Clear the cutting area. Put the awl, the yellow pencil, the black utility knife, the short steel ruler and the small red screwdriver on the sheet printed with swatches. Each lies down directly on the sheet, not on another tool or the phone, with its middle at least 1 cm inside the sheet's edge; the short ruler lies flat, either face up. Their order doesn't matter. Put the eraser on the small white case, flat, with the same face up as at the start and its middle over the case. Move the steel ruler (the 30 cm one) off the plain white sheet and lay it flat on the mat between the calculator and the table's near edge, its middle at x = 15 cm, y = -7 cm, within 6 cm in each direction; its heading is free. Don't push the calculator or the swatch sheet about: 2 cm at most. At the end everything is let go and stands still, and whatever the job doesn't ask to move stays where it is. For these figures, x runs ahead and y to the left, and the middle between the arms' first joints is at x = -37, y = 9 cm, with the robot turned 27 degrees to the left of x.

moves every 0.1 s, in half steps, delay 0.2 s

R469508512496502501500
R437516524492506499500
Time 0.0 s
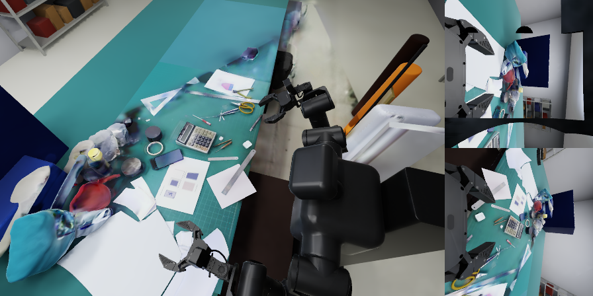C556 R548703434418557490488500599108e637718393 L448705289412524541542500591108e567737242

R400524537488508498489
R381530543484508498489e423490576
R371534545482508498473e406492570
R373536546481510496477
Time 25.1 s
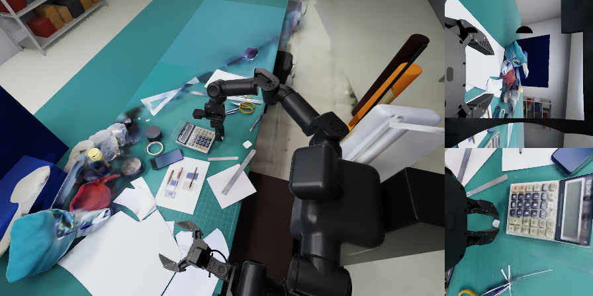C556 R502755436513599496525501597039e556658427 L448705289412524541542500591108e567737242

R502504502
R504504501500500498461
R504504499500500498463
R502502500500500500473e496488497
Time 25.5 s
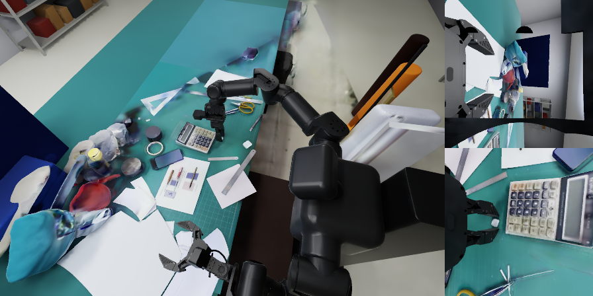C556 R502756436513599497525500597033e555657427 L448705289412524541542500591108e567737242

R502502502500500500476e498488498
R502502502502498498476
R502502500500500500476
hold
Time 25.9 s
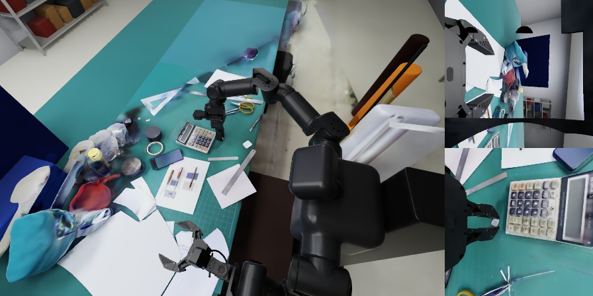C556 R502756436513599496525500597025e555656427 L448705289412524541542500591108e567737242

hold
hold
hold
R506468499500494498490
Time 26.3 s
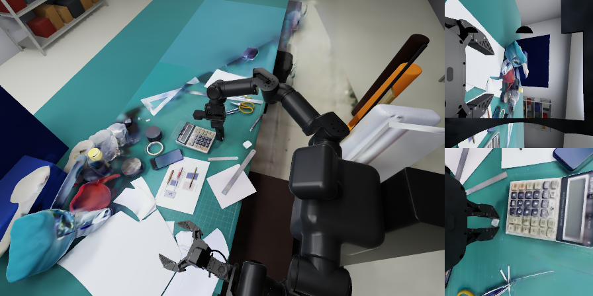C556 R502756436513599496525500597025e556655427 L448705289412524541542500591108e567737242

R512436496500490498490
R553430485500466502490
R599444471500442502490
R628470460498430502490
R627486452496426502490
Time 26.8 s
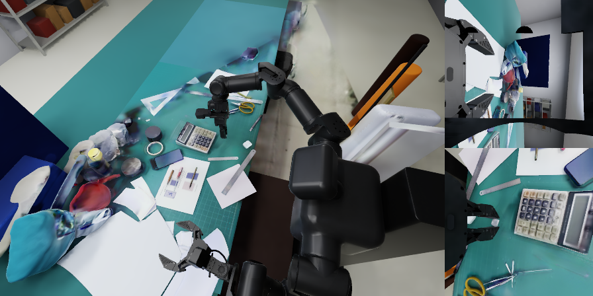C556 R507748435515599499513499599025e560651430 L448705289412524541542500591108e567737242

R617506455496440501490e613512532
R598514459498452500490
R561526476498474500490
R530532484498492500490
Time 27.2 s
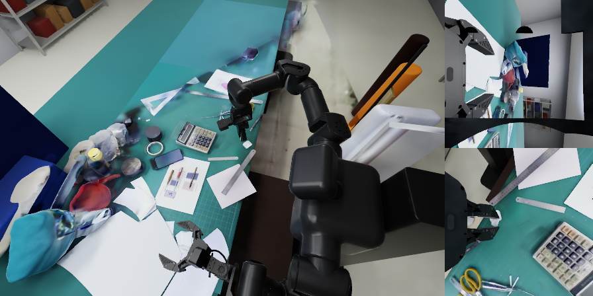C556 R534746428513599506463499593025e586653440 L448705289412524541542500591108e567737242

R511530493
R511526493
R507512493498500498515
R505504491498500498515
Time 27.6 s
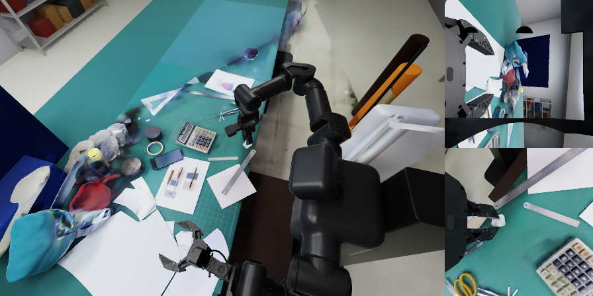C556 R540751426512599507457498590025e592654441 L448705289412524541542500591108e567737242

R503502494498500498513e498488498
R503502496498500498506e498488498
hold
R499500494
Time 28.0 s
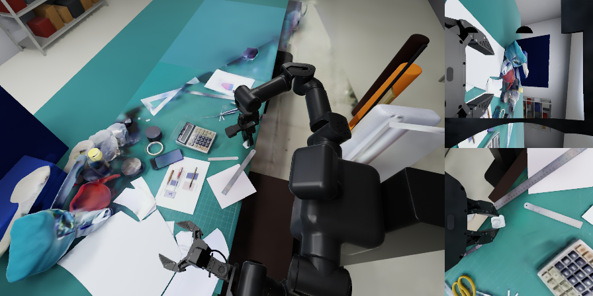C556 R541752426512599507457499590038e592654441 L448705289412524541542500591108e567737242

R501502494
R501502496
hold
hold
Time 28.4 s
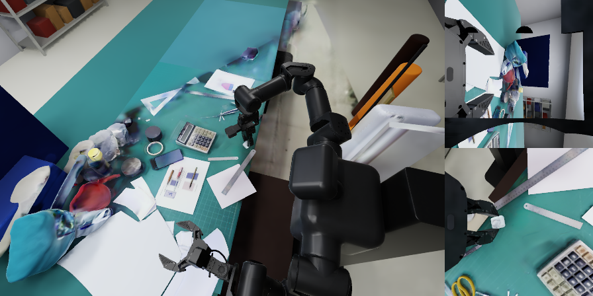C556 R541752425513599506457500590038e592653441 L448705289412524541542500591108e567737242

hold
R489474493
R478448487500502502500
R435452466499518508500
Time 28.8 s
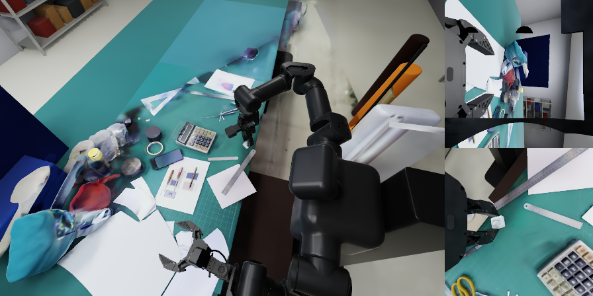C556 R541751425513599506457500590038e591653441 L448705289412524541542500591108e567737242

R402468444498532512500
R389486436500540512500
R391496435500542512500
R408504445499534510500
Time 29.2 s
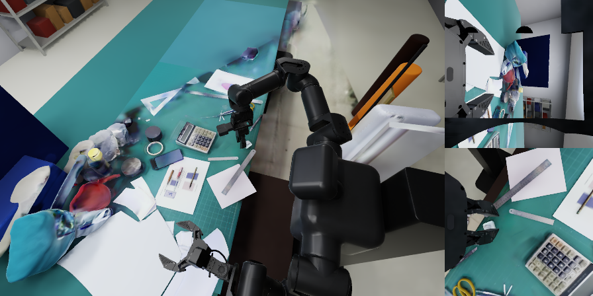C556 R529744417509600503467500595038e584648439 L448705289412524541542500591108e567737242

R426506455499524508500
R454510470501514504500
R469512480500510502500
R487510492
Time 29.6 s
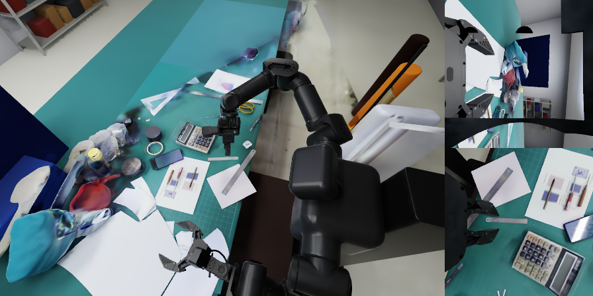C556 R510743404500600500491500600038e570643434 L448705289412524541542500591108e567737242

R498506500
R502504504
R502502504
R502502504
